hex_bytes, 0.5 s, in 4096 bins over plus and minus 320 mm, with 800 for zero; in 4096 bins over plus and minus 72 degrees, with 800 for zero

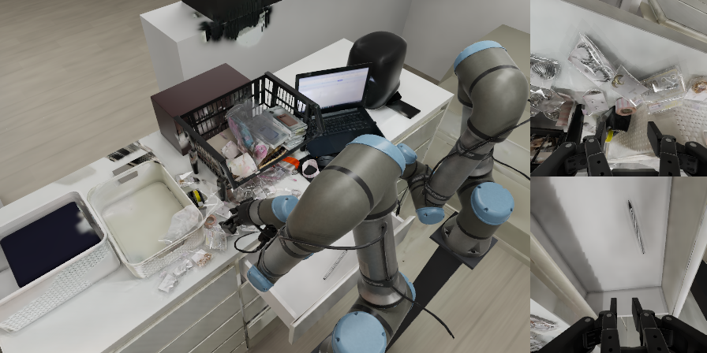R 276 1078 742, -51 83 -23, 48 5 -88, 23. L -128 1015 695, -62 70 36, -50 0 -86, 58. Camera 1538, 0 76 65, 100 0 0

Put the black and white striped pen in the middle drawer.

7444A5795A95779B640D07AE7FD8EA72C7B273D669
